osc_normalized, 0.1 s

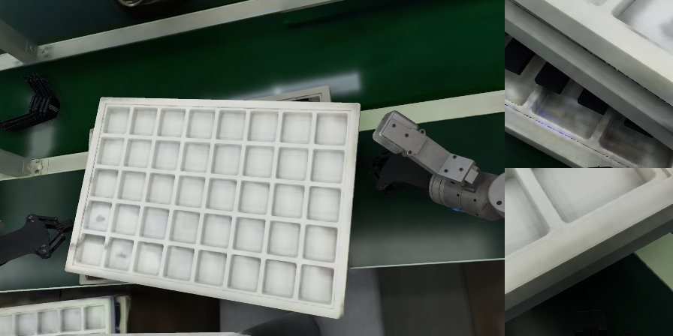R 320 -242 61, 47 62 -63, 80 -60 0, 0. L 262 344 57, 40 -68 -61, -86 -51 1, 0. Camera 126 -213 755, 28 24 -93, -4 -96 -26

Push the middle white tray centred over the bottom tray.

[0.023, -0.002, -0.001, 0.000, 0.000, 0.000, 1.00, -0.039, -0.009, 0.008, 0.000, 0.000, 0.000, 1.00]
